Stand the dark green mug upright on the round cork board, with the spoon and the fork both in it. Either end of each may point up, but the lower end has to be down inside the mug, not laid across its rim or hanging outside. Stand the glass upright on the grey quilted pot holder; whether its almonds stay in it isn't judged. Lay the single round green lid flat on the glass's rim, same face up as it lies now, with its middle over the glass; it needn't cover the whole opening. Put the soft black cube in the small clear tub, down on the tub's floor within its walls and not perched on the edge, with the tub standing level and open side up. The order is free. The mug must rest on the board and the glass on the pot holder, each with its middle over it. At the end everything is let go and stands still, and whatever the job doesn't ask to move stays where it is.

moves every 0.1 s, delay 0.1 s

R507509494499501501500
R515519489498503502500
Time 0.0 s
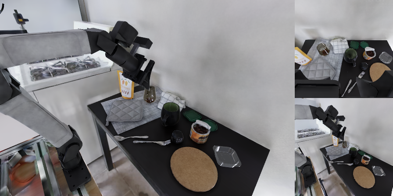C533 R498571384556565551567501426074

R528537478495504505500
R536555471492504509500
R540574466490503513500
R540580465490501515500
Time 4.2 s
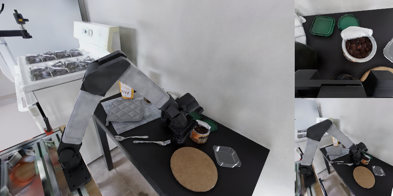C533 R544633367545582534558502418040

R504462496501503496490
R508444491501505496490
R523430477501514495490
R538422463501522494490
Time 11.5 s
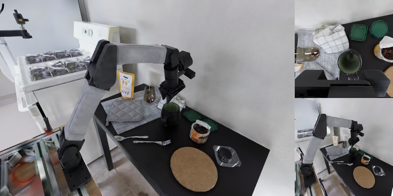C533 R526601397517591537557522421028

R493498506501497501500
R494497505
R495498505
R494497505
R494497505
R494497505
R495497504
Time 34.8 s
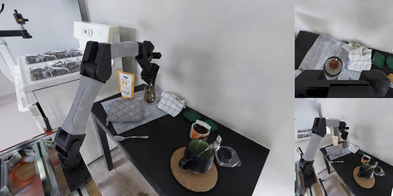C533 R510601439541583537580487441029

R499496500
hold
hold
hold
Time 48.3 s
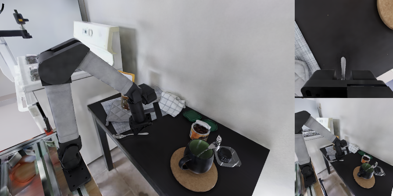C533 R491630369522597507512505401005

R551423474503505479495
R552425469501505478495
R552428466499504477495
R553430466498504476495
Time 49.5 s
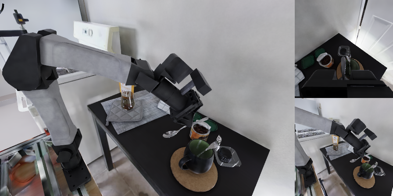C533 R544586338579561503498508400005

R558467479494495469495
R547474484494495472495
R530485491494495479495
R519492496495495484495
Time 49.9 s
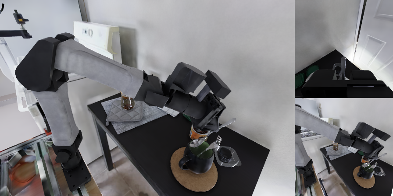C533 R560582330592539502500505400005

R511490500496496488495
R508487501497497491495
R506485500497498493495
R505487500497499495495
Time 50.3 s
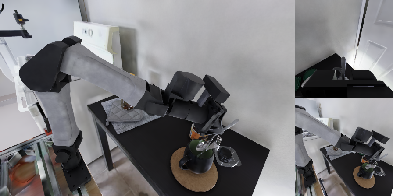C533 R563583330595531504503503400005

R503490499498499496495
R502492499498499497495
R502493500498499498495
R501495500
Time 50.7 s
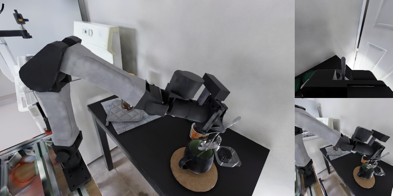C533 R564582330596529504504502400005

R501496500
R501496500
R501496500
R501496500
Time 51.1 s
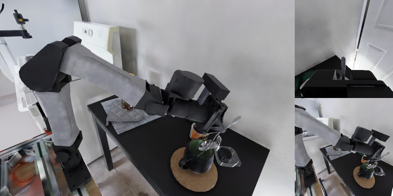C533 R564581330596529504504501400005

R500496500
R500496500
R501496500
R500496500
R500496500
R500496500
R502500504
R504504509500498499495
R501513507
R499522504
R495537502
R490554503
R488563503500499504495
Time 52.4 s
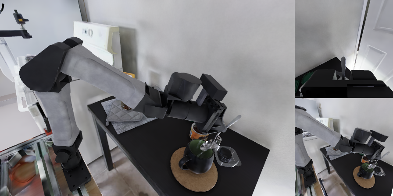C533 R564583330597525505505500400005

R488562503500499503495
R489550502
R491540501
R493528501
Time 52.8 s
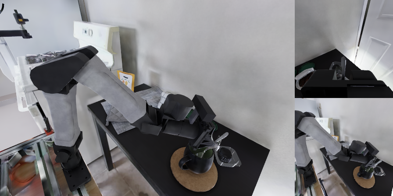C533 R560600330595530505505501400005

R495521501
R495515500
R495514500
R494515500500500501514
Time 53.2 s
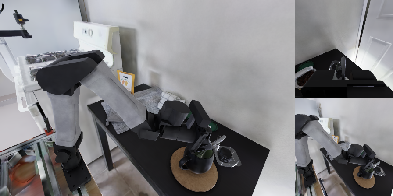C533 R560603330596527506506501400005

R493517500500500502514
R492518500500500503513
R491520500500500504500
R492520500500500505500
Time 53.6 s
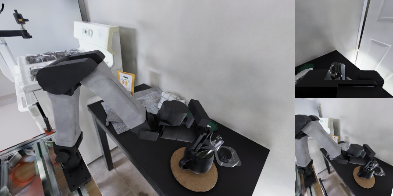C533 R560603330597525506506501400018

R495513500500500503500
R498505500
R499485500500500498500
R500469500500500495500
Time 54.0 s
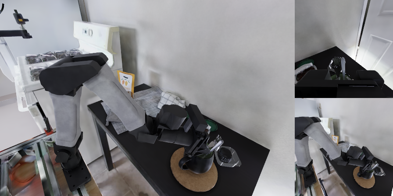C533 R558607330596528506506501400018

R496445500500502496500
R492422500500505498500
R495421522501506503500
R499432544501508508500
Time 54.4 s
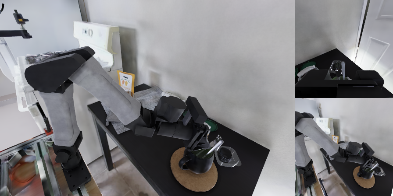C533 R557596330596526505505501400018

R500474568501506514500
R495516577501506520500
R497546570500507522500
R502559563498508521500
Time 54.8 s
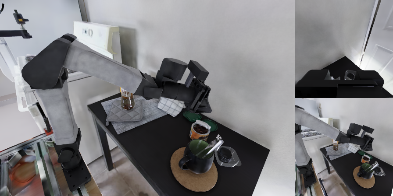C533 R561581355595529508508502400018

R506557558498507516500
R511546558498505510500
R517539558500503505500
R521538559500502502500
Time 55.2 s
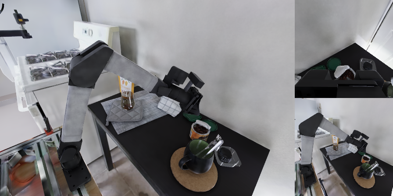C533 R563604377588547508509500400018

R524537553501502501500
R527535548501502500500
R529525537502502498500
R530517528502503497500
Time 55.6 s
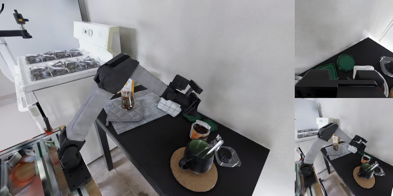C533 R570622394585551510513499401018

R525505518502504497500
R520499514501504497500
R511493508501504498500
R505492505500504499500
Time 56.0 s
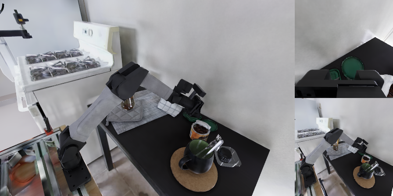C533 R577628400586549511513500401018

R501494502500504500500
R501495502500504500500
R501496502500504500500
R501496502499504500500
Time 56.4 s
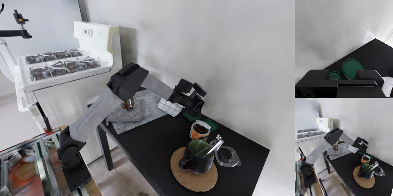C533 R578627400587549511512501401018

R500496502499503500500
R498499502
R497502502
R498502502
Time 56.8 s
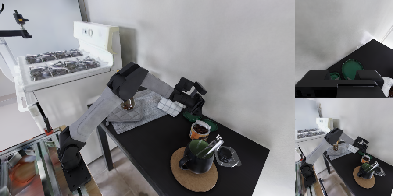C533 R578626400587548508509500400018

R499501501
hold
hold
hold
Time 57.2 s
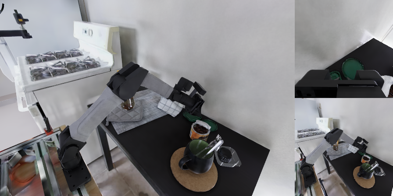C533 R578626400587549508509499400018

R509502502
R517504503
R525508504501501500500
R528513502
R525517501
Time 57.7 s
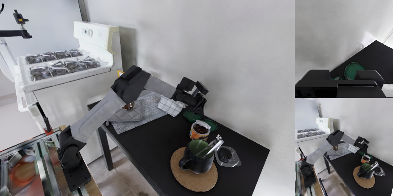C533 R583627404588547508509501400018

R522520498499501503500
R516522493498501503500
R512523490498501503500
R505522489498501503500
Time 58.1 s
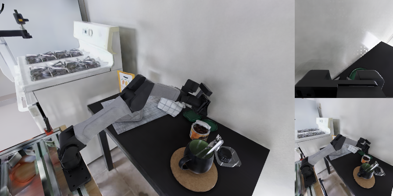C533 R590631407588546508509501400018

R503519490
R501514490
R500515489
R499517489
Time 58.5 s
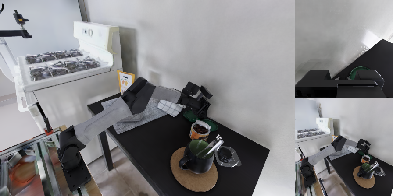C533 R591635406588548507508500400018

R498518488
R497517488
R496516488499500503500
R499511489499500502482
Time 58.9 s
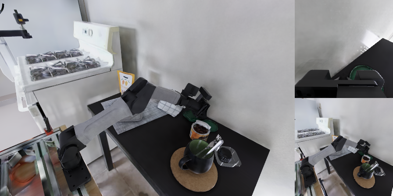C533 R590636406588547507508500400018

R499511489499500503482
R498511489499500503494
R498511489
R498511490
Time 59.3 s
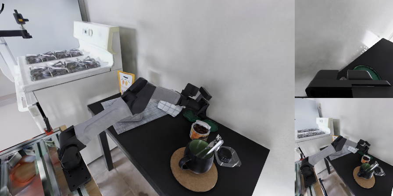C533 R590636406588546507508501400000

R498511490498500503500
R500500492499500502500
R502490494500500501500
R504477497500500499500
R506464499501500497500
R505454501501500497500
R503445504501500497500
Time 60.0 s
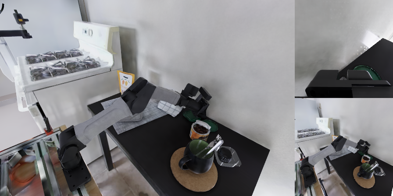C533 R590636406588546507508501400000

R503441505502500497500
R504437507503500495500
R506438508504500493500
R508440509504500492500
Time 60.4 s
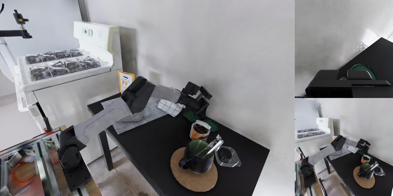C533 R589635405586551506508499400000

R509443510505500491500
R509446510504500492500
R509447509504500492500
R509447509505500491500
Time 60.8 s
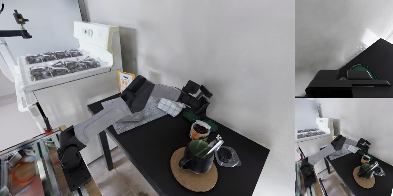C533 R589633405586551506508499400000

R507453509504500492500
R505465506503500494500
R504482503502500496500
hold
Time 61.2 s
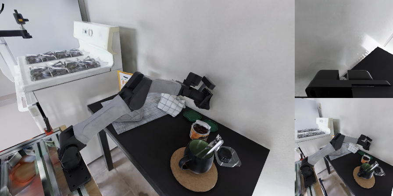C533 R592619407590544508508503400000

R499511499
R498513499
R498513499
R498513499
R499512499
